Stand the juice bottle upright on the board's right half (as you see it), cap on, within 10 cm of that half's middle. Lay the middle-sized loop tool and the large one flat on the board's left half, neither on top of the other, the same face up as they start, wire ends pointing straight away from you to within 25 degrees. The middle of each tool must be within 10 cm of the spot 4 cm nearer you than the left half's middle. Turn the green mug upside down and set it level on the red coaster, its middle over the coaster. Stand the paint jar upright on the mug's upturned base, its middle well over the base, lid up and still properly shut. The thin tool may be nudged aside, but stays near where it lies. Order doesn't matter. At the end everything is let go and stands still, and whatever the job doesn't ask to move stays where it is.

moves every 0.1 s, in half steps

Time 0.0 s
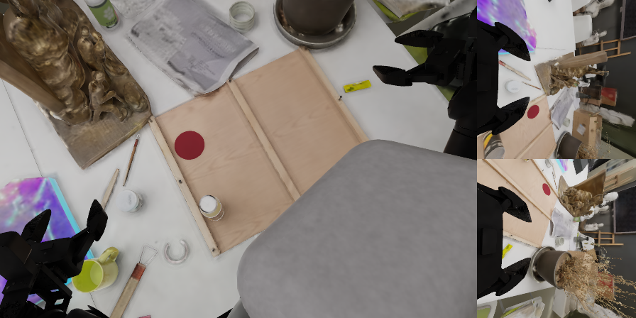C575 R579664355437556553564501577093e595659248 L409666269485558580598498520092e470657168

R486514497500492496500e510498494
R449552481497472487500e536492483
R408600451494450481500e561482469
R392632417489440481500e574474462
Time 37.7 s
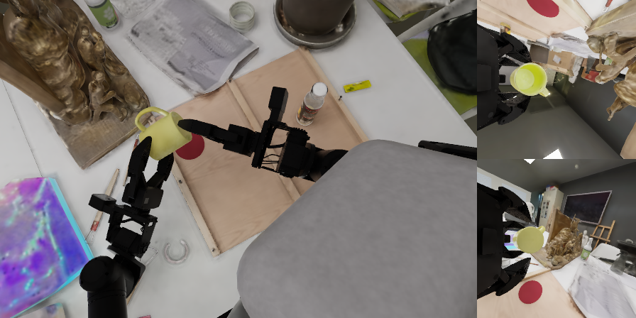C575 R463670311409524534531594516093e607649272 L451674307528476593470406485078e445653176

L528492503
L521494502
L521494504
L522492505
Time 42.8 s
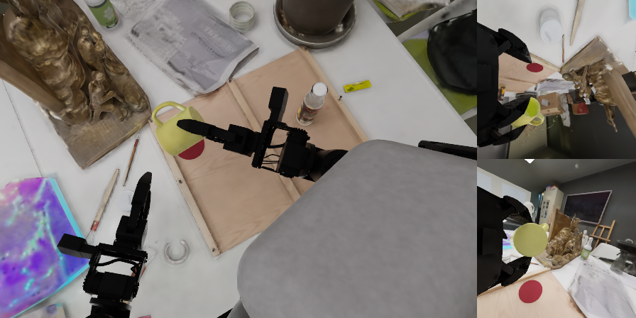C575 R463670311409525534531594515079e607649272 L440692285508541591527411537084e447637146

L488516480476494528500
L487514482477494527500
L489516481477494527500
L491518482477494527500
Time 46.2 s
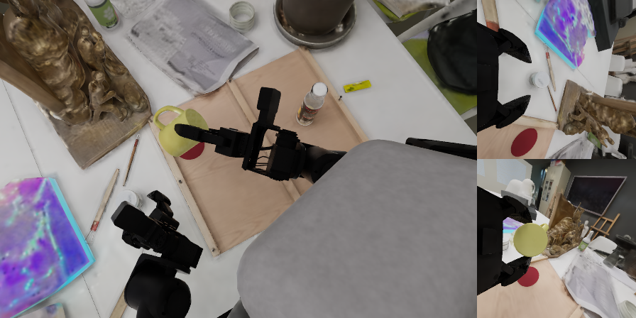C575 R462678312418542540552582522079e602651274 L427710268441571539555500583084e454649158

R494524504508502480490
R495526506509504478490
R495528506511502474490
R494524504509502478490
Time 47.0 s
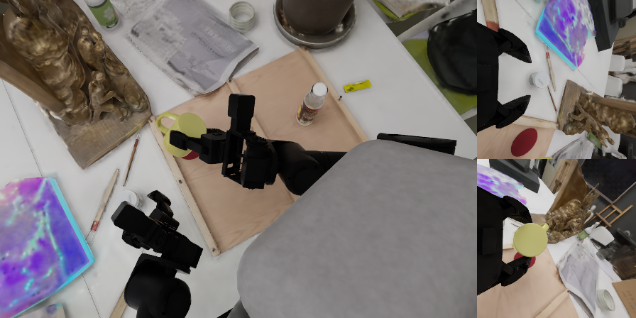C575 R461688315437560550577557528079e588652278 L427710268441571539555500583084e454649158

R495528504508502475490
R495524506509502478490
R495522509511502479490
R498528508511504474490
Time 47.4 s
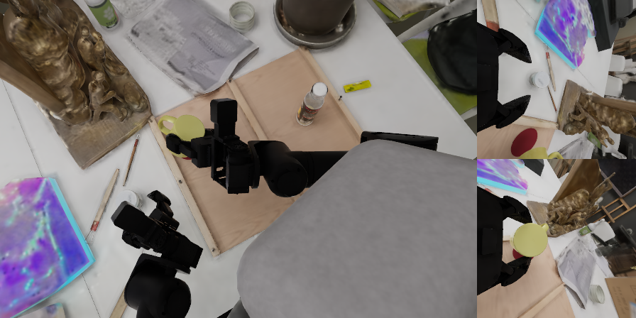C575 R461694316449566555586541530079e580652279 L427710268441571539555500583084e454649158

R496524507510504476490
R495524506509502478490
R497528510511502474490
R498524508510502476490
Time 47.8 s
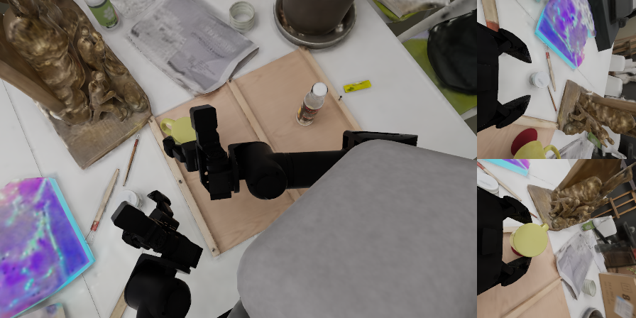C575 R460699317462570560592523530079e571652280 L427710268441571539555500583084e454649158

R495522509508504480490
R496526512509504478490
R495526509509502478490
R497526510509502482490
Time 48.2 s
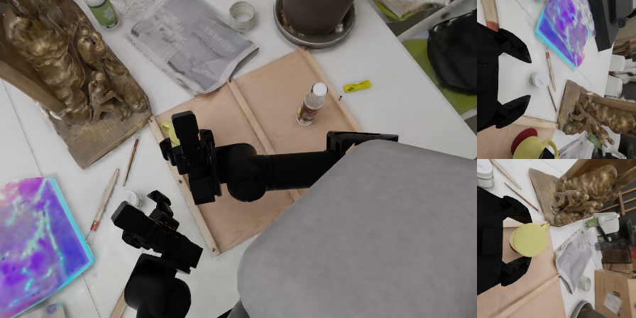C575 R458704318474571565595508530079e562651279 L427710268441571539555500583084e454649158

R500526509507502486490
R501528507505502487490e470490505
R499528506505502491490e478490504
R501528507505502494490
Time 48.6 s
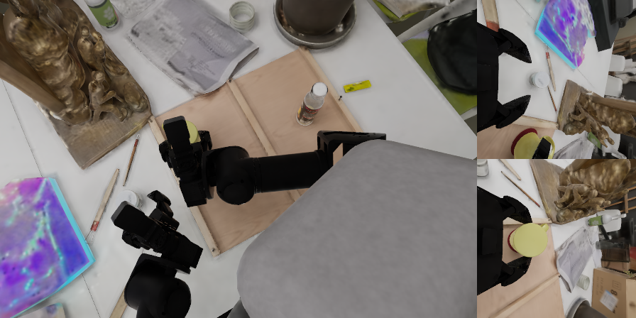C575 R458709319479571567596501528079e557649279 L427710268441571539555500583084e454649158

R504522505
R504510502501500498514
R504502502501500498514
R504502502501500498512
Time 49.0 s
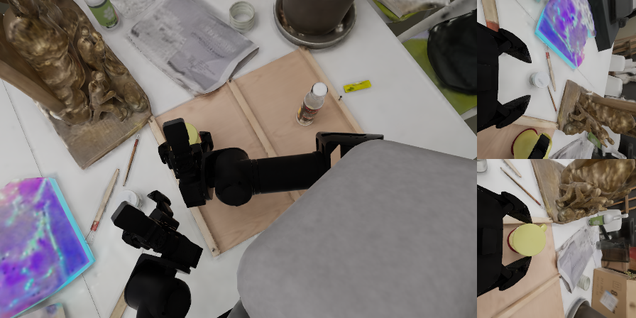C575 R457711319480571568596500529088e556649278 L427710268441571539555500583084e454649158

R505502503501500498506
R506504501
R504504500
R504502502
hold
R504490497
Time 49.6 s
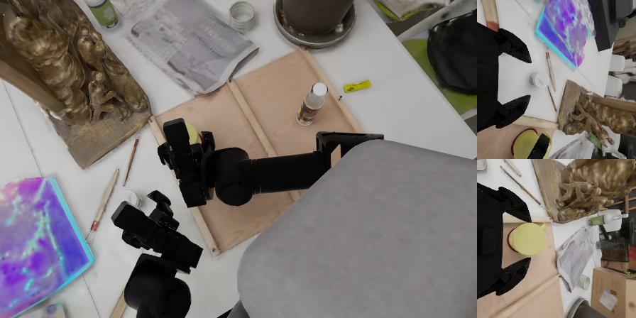C575 R458711319480571568596499529092e556649279 L427710268441571539555500583084e454649158

R503478495
R499470493
R499470493
R498470495
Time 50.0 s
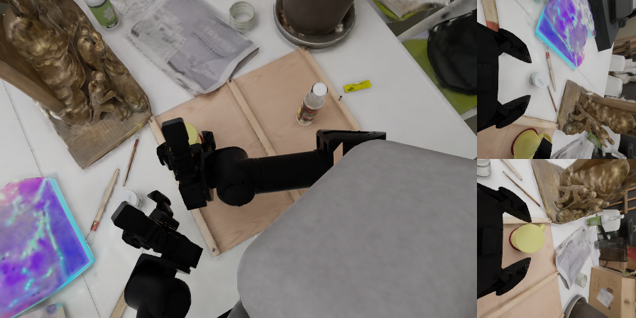C575 R459706318480571568596499529092e557649280 L427710268441571539555500583084e454649158

R501470494
R500470496
R500470496
R499478497
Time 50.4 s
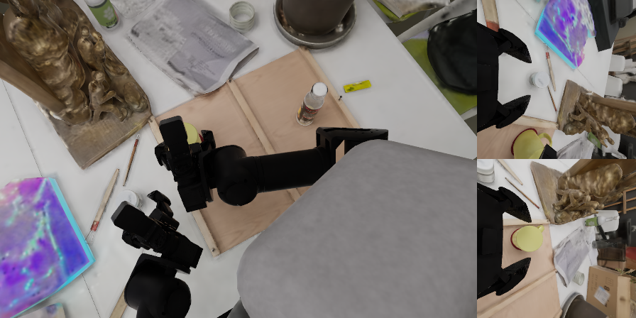C575 R459701316480571568596499529092e557649281 L427710268441571539555500583084e454649158

R498490499
hold
Re498494508
Re498494508
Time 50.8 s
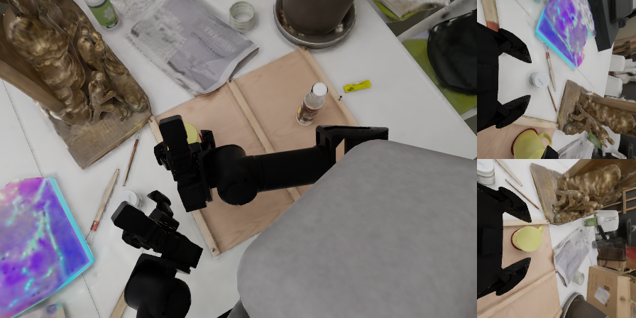C575 R459700316480571568596499529092e558648282 L427710268441571539555500583084e454649158

hold
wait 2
R503500504e504500502
R511502514496500500500e516502504
R523504530490498502500e530504507
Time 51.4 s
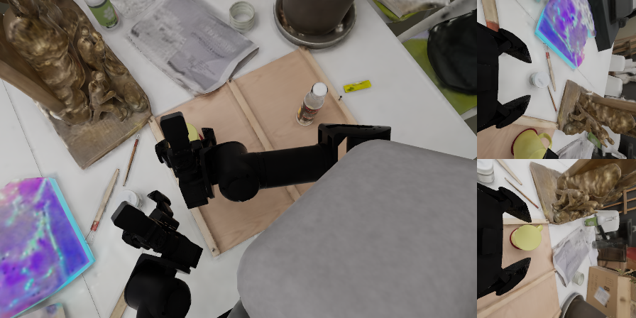C575 R460699317480571567596499529092e558648282 L427710268441571539555500583084e454649158

R537502546487498504500e549508510
R549498561486498506500e561508509
R562490572487498507500e571506510
R577478582489496508500e583502509
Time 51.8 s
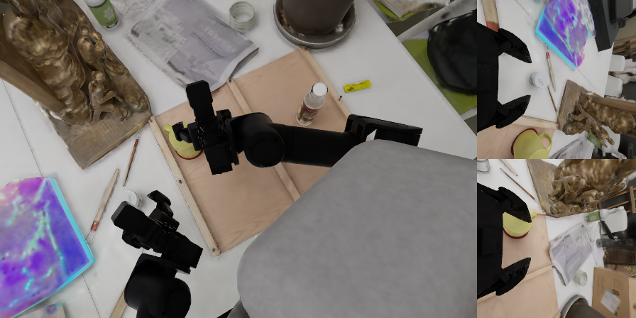C575 R471699331474577559594506533092e573649284 L427710268441571539555500583084e454649158

R590466587493494510500e591498506
R603452589497492510500e598492506
R610440584502490510500e600486502
R614428575505488507500e597480500
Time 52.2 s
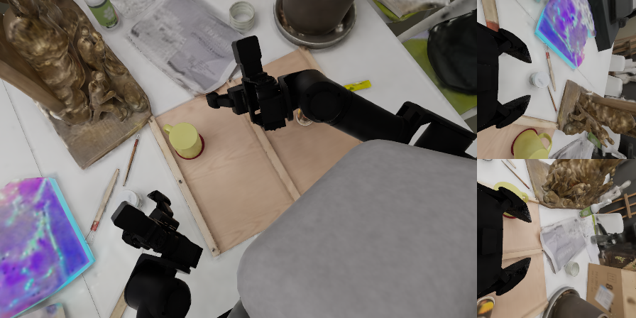C575 R488690345466576555591512540092e590648285 L427710268441571539555500583084e454649158

R617422560510486503500e591474498
R610420548512484499500e585470497
R600426533513484496500e575466498
R587432523514484494500e564468497
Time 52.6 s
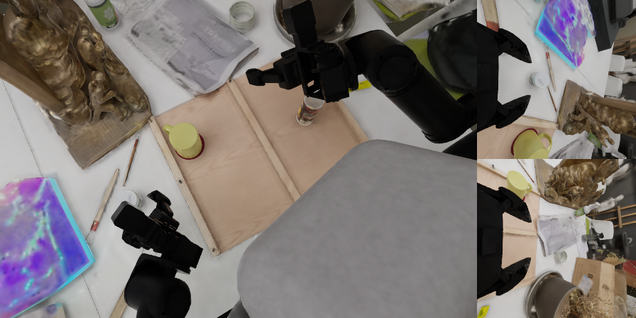C575 R511675355460572556585507552092e607642285 L427710268441571539555500583084e454649158

R571444510511486492500e552472495
R552458504507490495500e538478497
R529474501505494498500e522486496
R510490498e510494498
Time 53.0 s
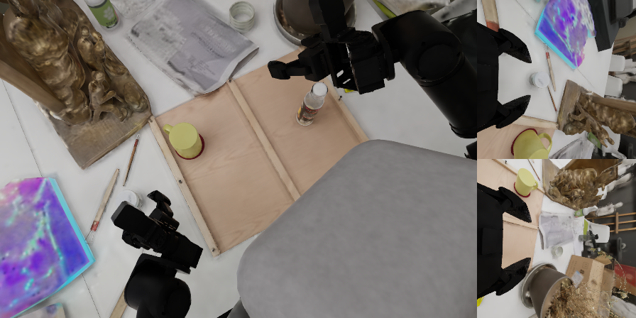C575 R522666356458570557581500559092e616637285 L427710267441571539555500583084e454649158

hold
hold
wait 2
L486514509
L474528520
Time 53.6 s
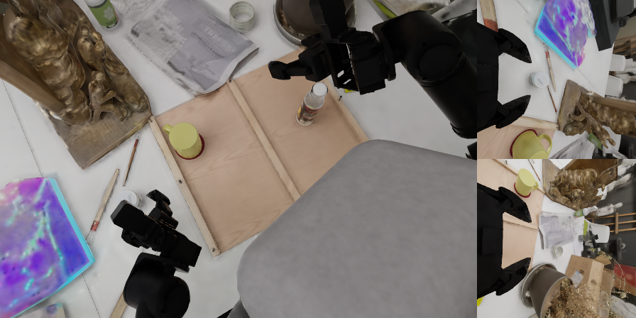C575 R522666356458570557580500559092e616637284 L426712269441571539555500583084e454650160

L461540527
L456546529
L454550528
L471530517
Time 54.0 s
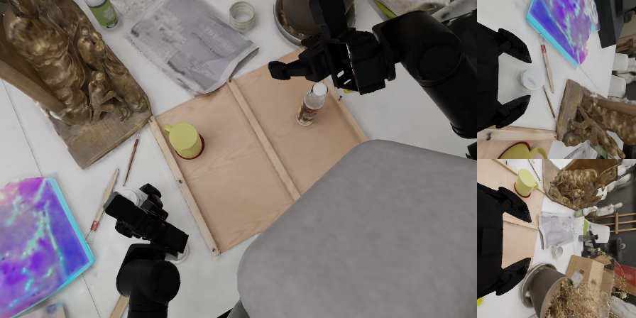C575 R522666356458570557580500559092e616637284 L418721274441571539555500583084e453652166

L491508504499500502460
L499500502500500500460
L502500501500500500460
L502500501500500500476
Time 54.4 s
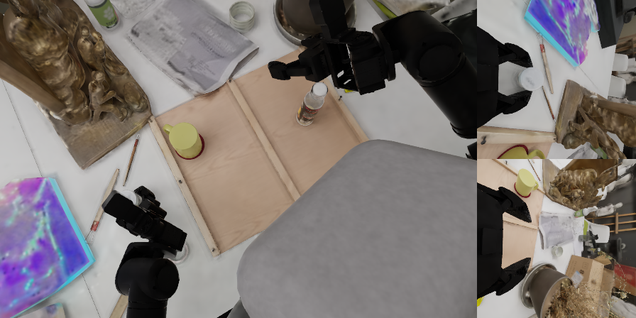C575 R522666356458570557580500559092e616637284 L417721274441571539555500583058e453653166

L500500500500500500478
L500500500500500500478
L500500500500500500478
L500454500
L500406500
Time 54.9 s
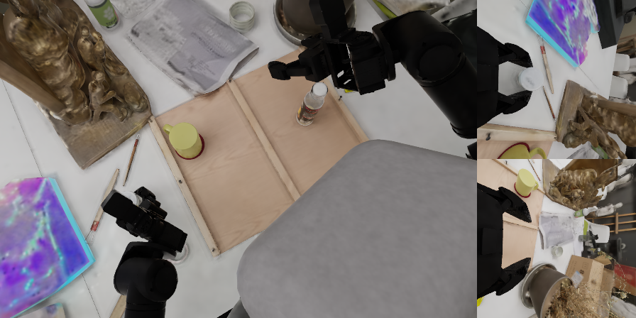C575 R522666356458570557580500559092e616637284 L418719273442572538555501584058e452652166

L494374508
L495376506
L495424506
L492470507
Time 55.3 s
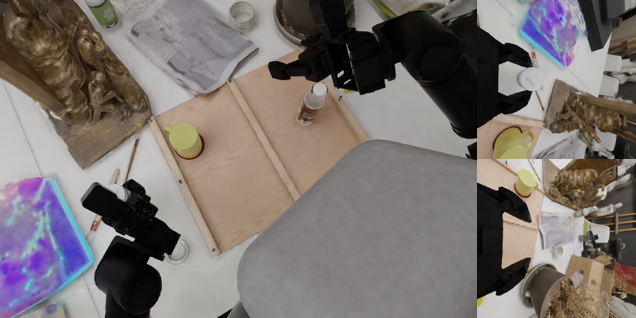C575 R522666356458570557580500559092e616637284 L418698275441571539555500583058e447650165

L498496499
hold
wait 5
L512492515500510500504
L526482532500518500500
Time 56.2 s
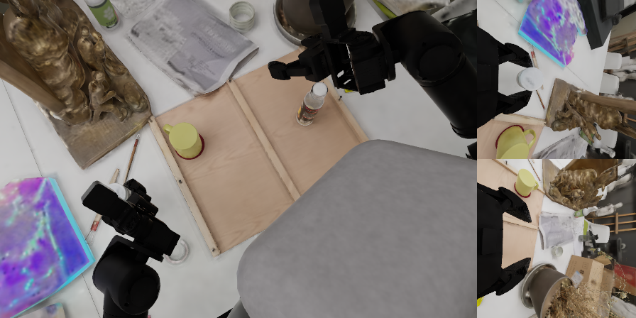C575 R522666356458570557580500559092e616637284 L419697276443571541559500581058e446650166

L539470547502524501500
L547468553502528501500
L538474544502524501500
L536476543500524500500e494506529
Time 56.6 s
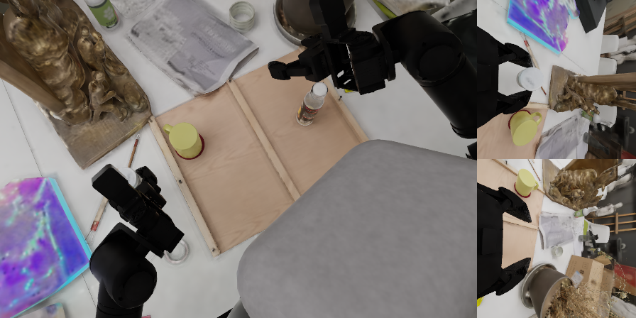C575 R522666356458570557580500559092e616637284 L427692285451571550572501569058e442650171

L545474548501528498500e493508535
L541470551503524499500
L541476552502524501500
L548484556502528501500
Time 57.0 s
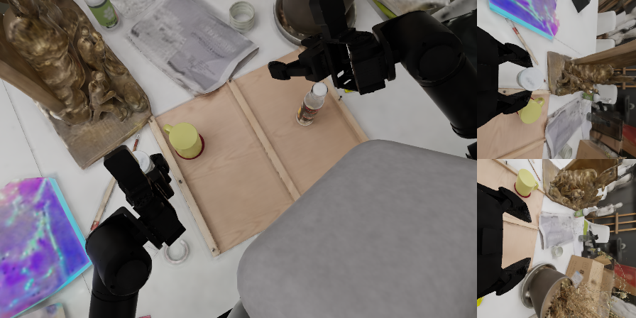C575 R522666356458570557580500559092e616637284 L435687293460571558583501556058e440651178

L544488550501526498500
L545494548500526500500
L546496555502528501500
L546498551500526500500
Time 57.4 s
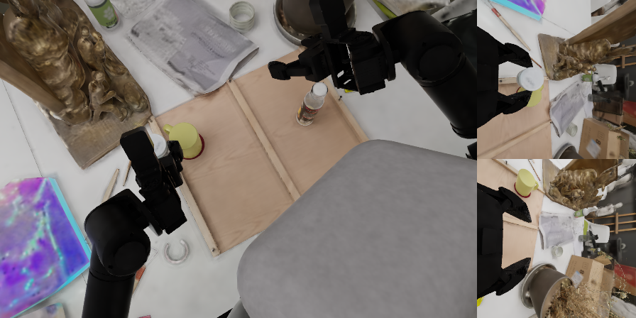C575 R522666356458570557580500559092e616637284 L445686305474571566593500537058e436650187

L544504550500526500500
L550510555501528498500
L541512543500522500500
L534522538500520500500
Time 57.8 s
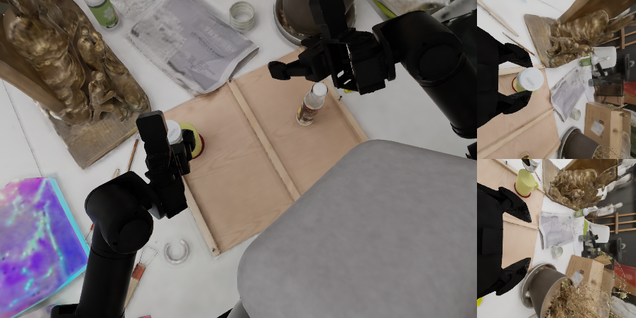C575 R522666356458570557580500559092e616637284 L453687313485571569598500522058e435650195

L534536535500520500500
L523540521499514502500
L515540510500508500500
L507524504498504499527
